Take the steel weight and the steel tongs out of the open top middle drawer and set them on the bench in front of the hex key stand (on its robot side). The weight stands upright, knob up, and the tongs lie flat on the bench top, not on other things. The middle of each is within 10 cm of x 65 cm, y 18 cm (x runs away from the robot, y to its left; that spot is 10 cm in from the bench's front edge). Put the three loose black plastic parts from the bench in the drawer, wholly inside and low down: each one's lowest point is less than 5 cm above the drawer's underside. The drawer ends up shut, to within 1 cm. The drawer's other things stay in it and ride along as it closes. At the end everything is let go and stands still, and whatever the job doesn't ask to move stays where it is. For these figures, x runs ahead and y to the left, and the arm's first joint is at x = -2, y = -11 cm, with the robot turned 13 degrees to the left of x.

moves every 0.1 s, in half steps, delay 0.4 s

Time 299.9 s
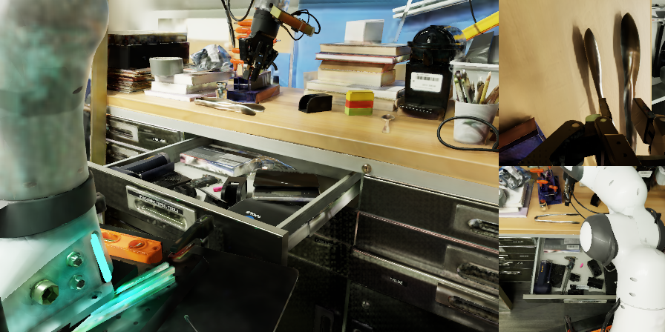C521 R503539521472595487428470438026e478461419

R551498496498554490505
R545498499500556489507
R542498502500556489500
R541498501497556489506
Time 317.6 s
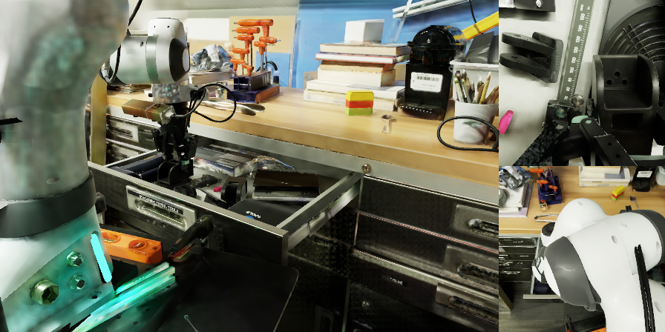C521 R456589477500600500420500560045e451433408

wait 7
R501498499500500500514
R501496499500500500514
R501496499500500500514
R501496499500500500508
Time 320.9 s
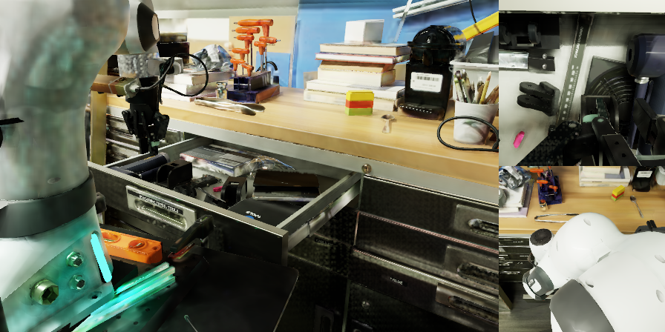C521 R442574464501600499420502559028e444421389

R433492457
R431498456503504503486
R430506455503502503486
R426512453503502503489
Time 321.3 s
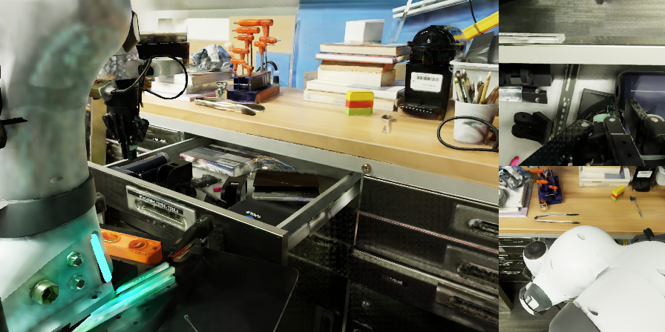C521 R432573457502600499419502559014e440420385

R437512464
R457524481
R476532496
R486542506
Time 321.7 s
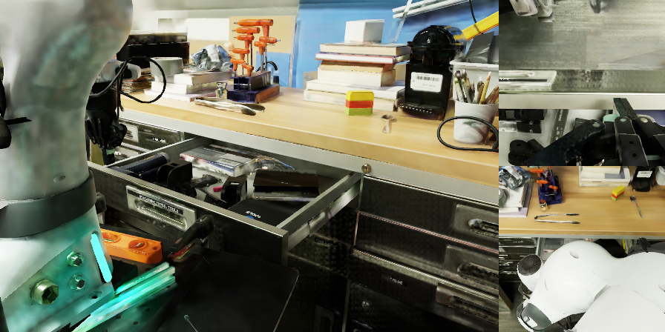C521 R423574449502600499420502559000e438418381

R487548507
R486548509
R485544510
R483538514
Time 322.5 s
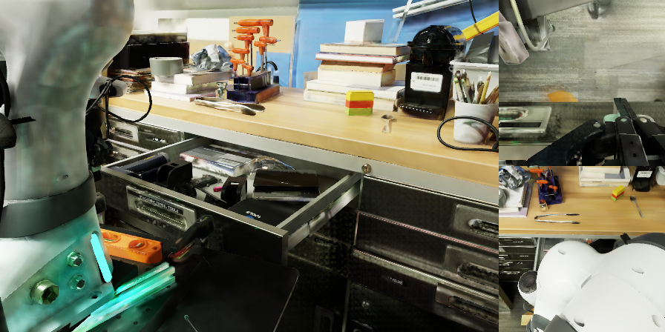C521 R419581443501600501420501560000e438421387

R488524519
R488518519
R488514519
R489512517
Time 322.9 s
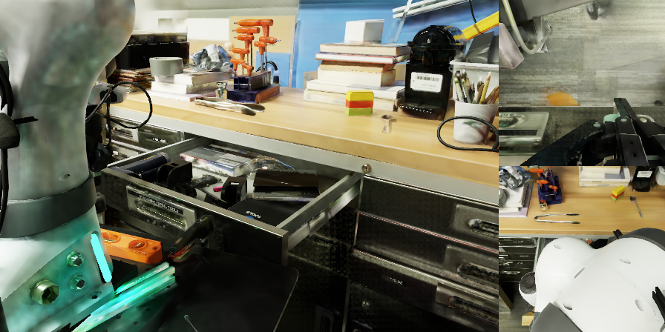C521 R418584444501600501420501560000e438422391

R489512517
R490512516
R493510510
R497506506
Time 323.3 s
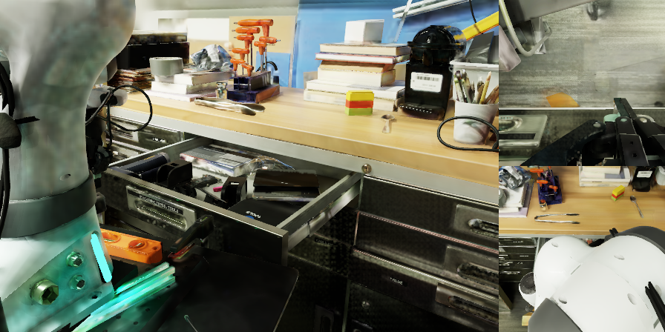C521 R418585444501600500420500560000e437423393

hold
hold
hold
R501496499
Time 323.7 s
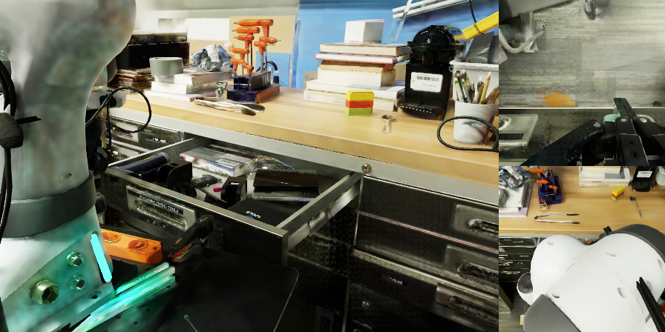C521 R417587446501600500420500560000e437424395

R501496499
R501496499
R501496499
R501496499
R501496499
R501496499
R509496508
R514496517503500497500
R523498525
R527498532504500496500
R529500542506500497500
R532502547507500496500
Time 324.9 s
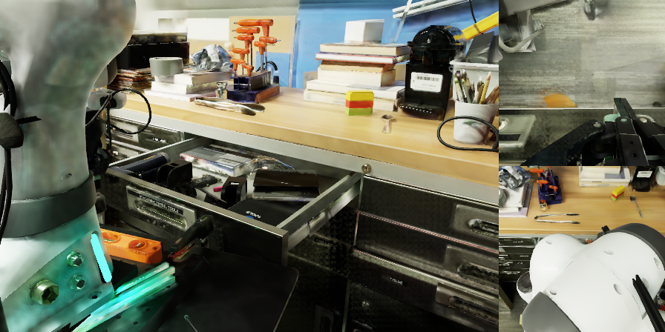C521 R417587446500600500420500560000e437425396

R544504567510502493500
R552508581511502491500
R542510569507502493500
R545514574508500491500
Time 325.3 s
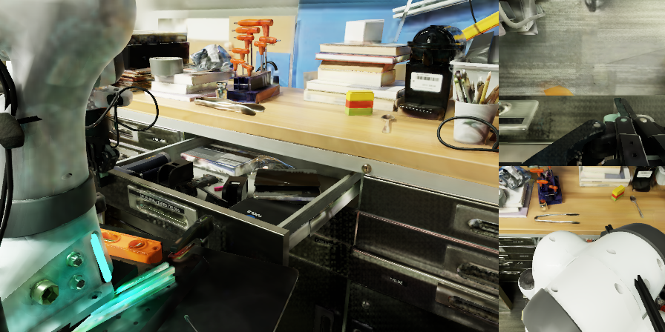C521 R420586450502600503420500560000e438425396

R547516576508500491500
R534518560507500493500
R538520564507500493500
R542520571508500491500
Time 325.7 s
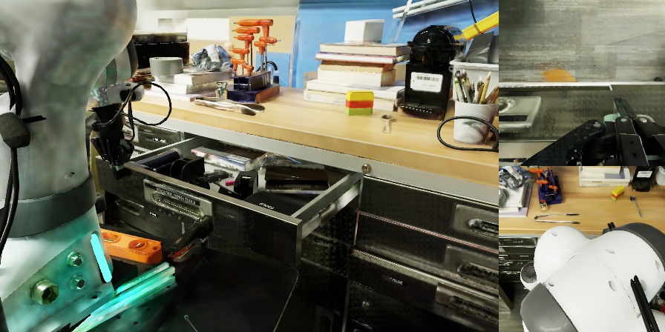C521 R427585459506600508420500560000e438425398

R535520559506500494500
R539520566507500493500
R547520573508500491500
R538520562507498493500
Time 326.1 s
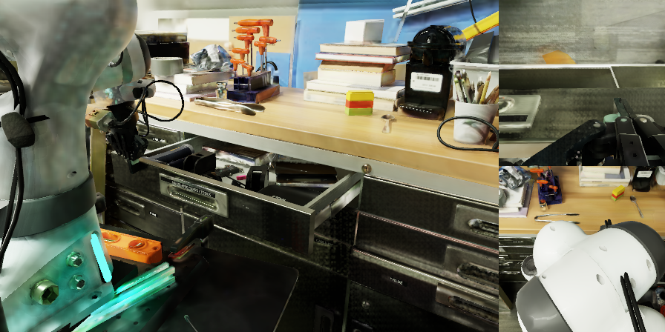C521 R434585467509599513420500560000e437427401

R544520570508500491500
R550520575508500491500
R539520563507500493500
R544520570508498491500
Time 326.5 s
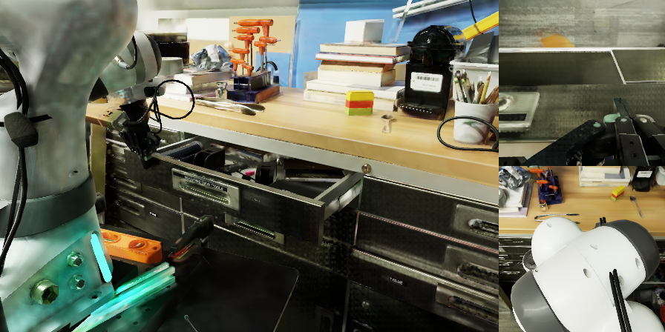C521 R440585475512598517420500561000e436430404

R550520575510498490500
R538520562508498491500
R544522570508500491500
R550522575510500490500
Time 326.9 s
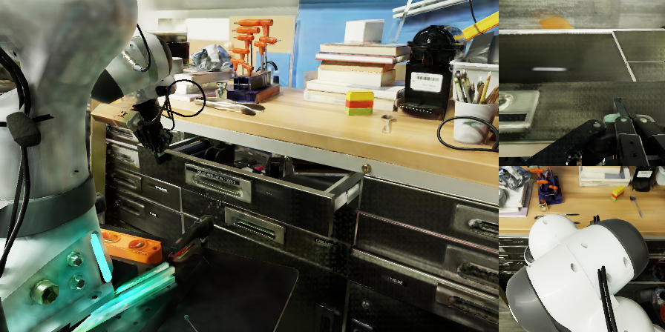C521 R446585484516596521421499561000e436433408

R539520563507498493500
R538520562507498493500
R535520559507498493500
R532520553506498494500
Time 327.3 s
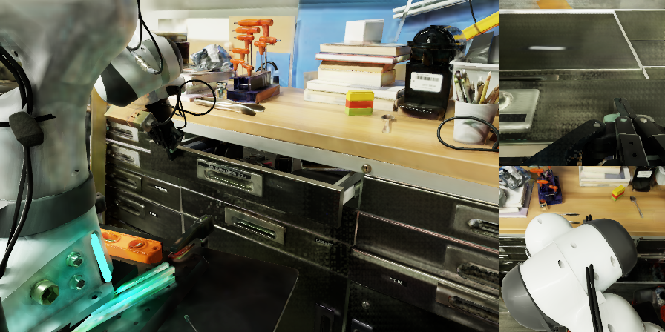C521 R452585492519595526421499561000e434436412

R531520549503498494500
R528520543
R528520543501498496500
R529520539
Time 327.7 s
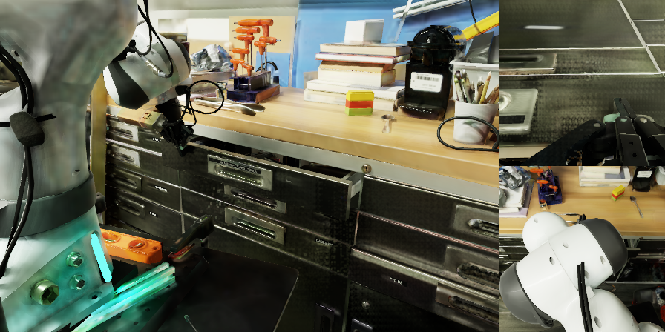C521 R458585500522593530421499561000e434439415

R528520535
R525520532
R519520524
R516520521
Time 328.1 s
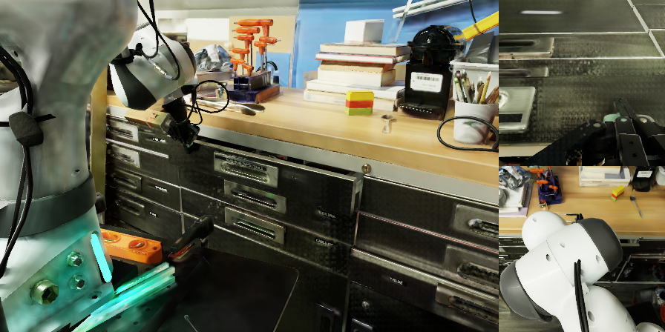C521 R461585505523592532421499561000e434442418

R515520520497498497500
R515520520
R516520521
R514520517
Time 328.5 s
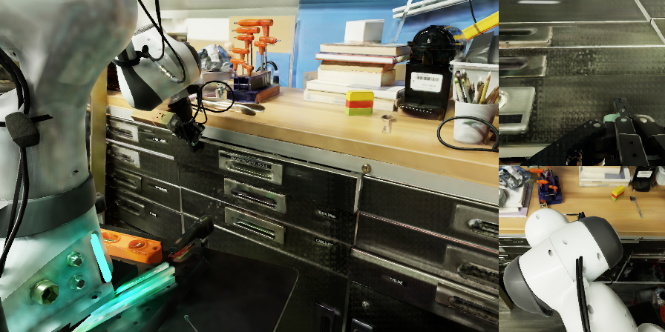C521 R464586509524591533421498561000e436443419

R512520514
R510520510
R507520507
R506520506
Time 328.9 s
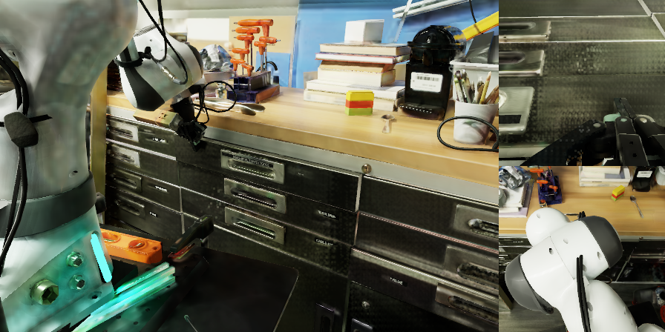C521 R465586511524591534421498561000e437444420

R504516504
R504512504
R503506503
hold
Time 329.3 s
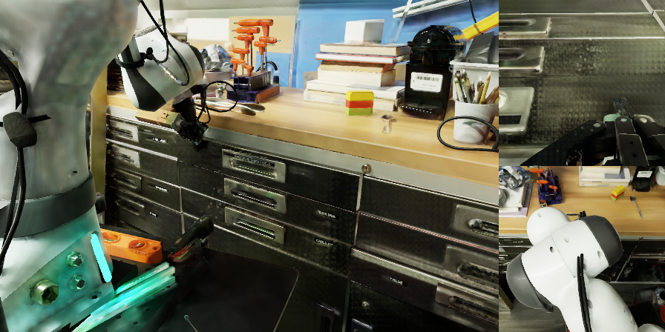C521 R466586512524591533420499560000e437445421

hold
R501496501
R501496501
R501496501
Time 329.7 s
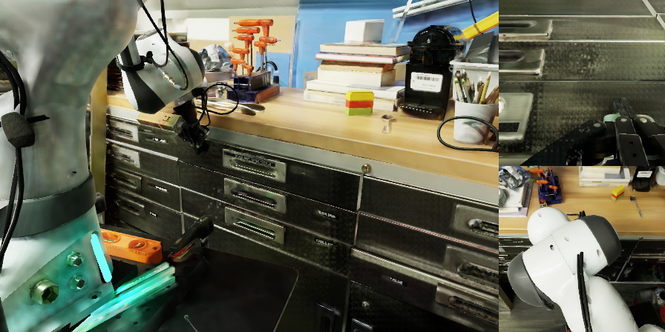C521 R466588512524592532420500560000e438446422

R501496501
R501496501
R501496501
R501496501
R501496501
R491486486
R480478472
R462456450499500501514
R446436426494500506512
R436414408483502514540
R434398398472502520538
R437382398465500528540
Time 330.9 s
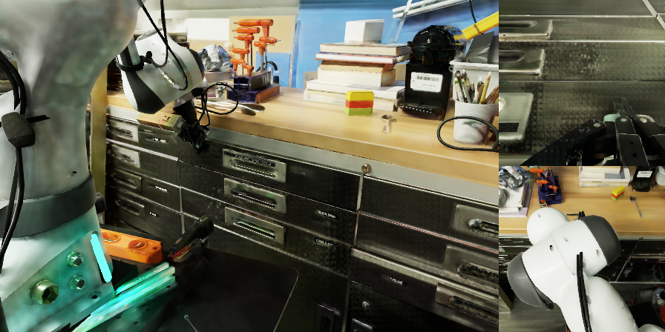C521 R466588512524592532420500560002e438445421

R447372399464496529540
R464408416475496520540
R478450434485496510540
R486490451492496503538
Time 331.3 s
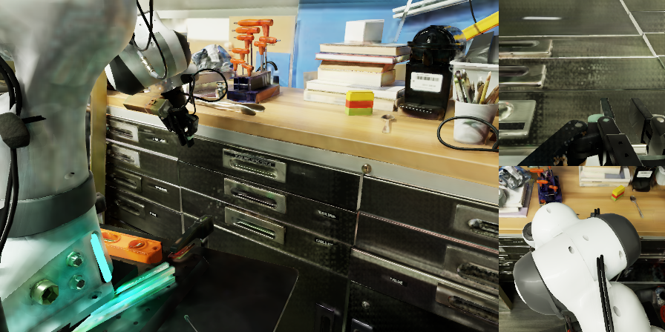C521 R458578505519595524421500562027e441436412

R488512461494498503529
R491516469496500501520
R492512476497500503510
R494508483
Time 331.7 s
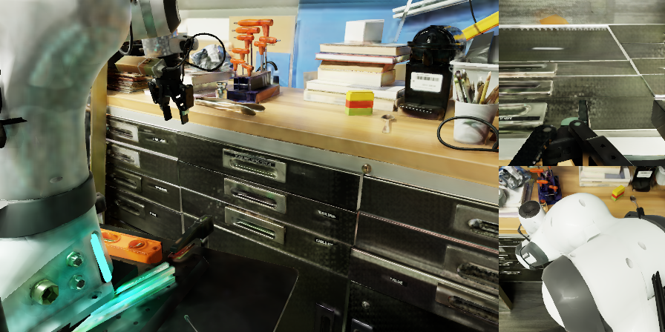C521 R454563498510599513421500561064e446427399

R496502490
R500496497
R500494500
R500494503
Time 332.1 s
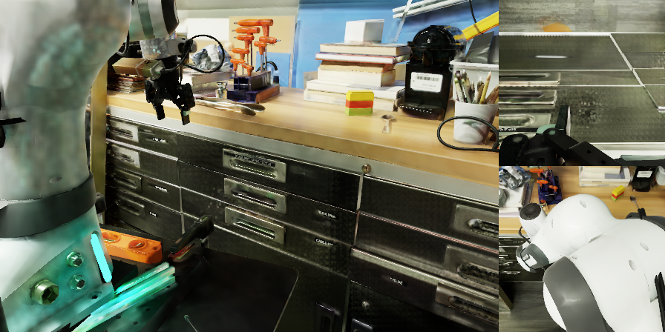C521 R453565495509599510420500560089e446426398

R500496503
hold
hold
hold
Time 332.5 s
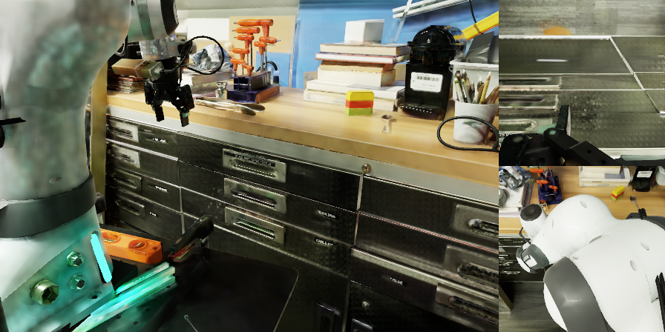C521 R453565493508599510420500560088e446426398

hold
hold
hold
hold
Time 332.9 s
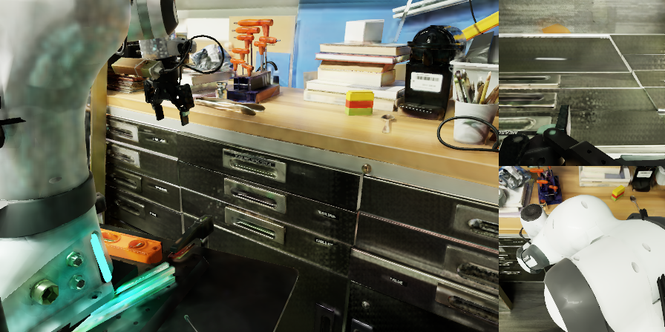C521 R453564494508599511420500560088e446426397

hold
hold
hold
hold
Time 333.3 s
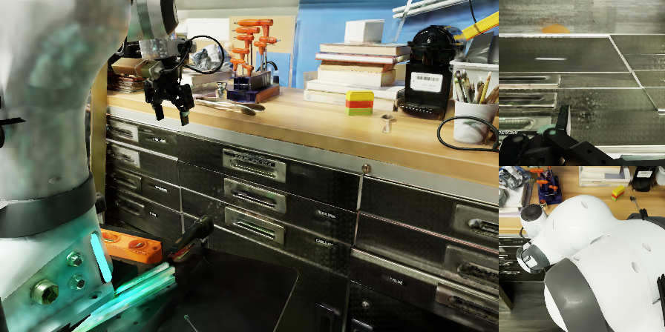C521 R453564494508599511420500560088e446426397

hold
hold
hold
hold
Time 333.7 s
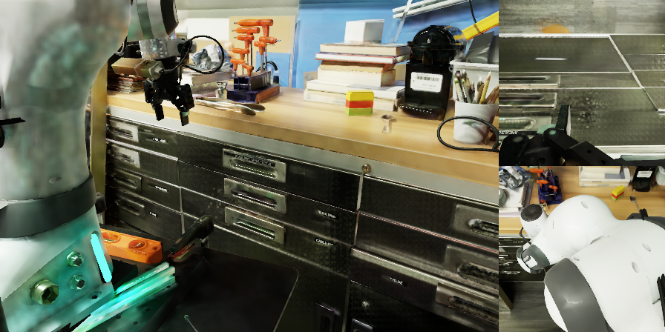C521 R453564494508599511420500560088e446426397

done
